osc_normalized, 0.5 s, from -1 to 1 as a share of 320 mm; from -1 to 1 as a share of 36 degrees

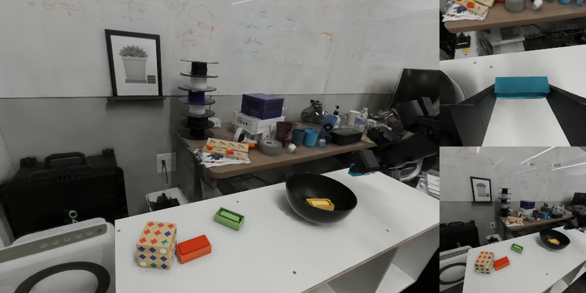R 596 -243 89, 66 -7 -75, -13 -99 -2, 59. Camera 290 392 371, 82 -42 -40, -43 -90 7

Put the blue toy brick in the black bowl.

[0.043, 0.414, 0.058, 0.015, 0.136, -0.326, 0.58]
